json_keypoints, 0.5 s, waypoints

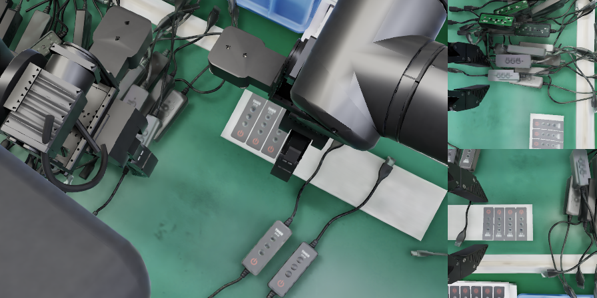R 358 -76 28, 0 0 -100, 99 11 0, 81. L 198 95 59, -1 0 -100, 14 -99 0, 36. Camera 138 -98 750, 20 13 -97, 57 -82 1
{"right": {"points": [358.1, -75.8, 148.1, 308.0, -81.3, 28.0, 408.6, -69.8, 28.2]}, "left": {"points": [198.6, 95.3, 179.1, 201.8, 67.8, 59.0, 193.9, 122.8, 59.1]}}

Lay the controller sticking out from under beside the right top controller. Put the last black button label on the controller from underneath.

{"right": {"points": [360.2, -76.3, 120.2, 310.5, -81.0, 0.0, 410.7, -69.9, 0.5]}, "left": {"points": [200.0, 95.1, 145.9, 203.6, 66.8, 26.0, 195.7, 122.6, 25.8]}}
